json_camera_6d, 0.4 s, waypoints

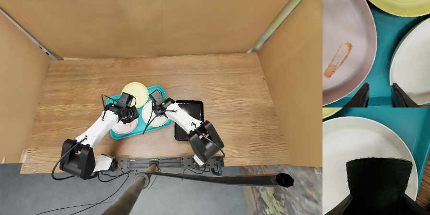R -6 5 912, -12 2 99, 88 -46 12, 41. L -156 55 890, 24 17 95, 84 -53 -11, 20. Camera 940, -2 -33 -94
{"right": {"position": [-0.006, 0.005, 0.912], "rotation": [-0.460, -0.887, -0.035, 0.880, -0.461, 0.116], "gripper": 0.041}, "left": {"position": [-0.156, 0.055, 0.890], "rotation": [-0.487, -0.830, 0.274, 0.840, -0.531, -0.115], "gripper": 0.020}}

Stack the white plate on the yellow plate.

{"right": {"position": [-0.008, 0.001, 0.904], "rotation": [-0.451, -0.891, -0.054, 0.881, -0.454, 0.133], "gripper": 0.029}, "left": {"position": [-0.137, 0.063, 0.880], "rotation": [-0.499, -0.813, 0.301, 0.816, -0.557, -0.153], "gripper": 0.020}}
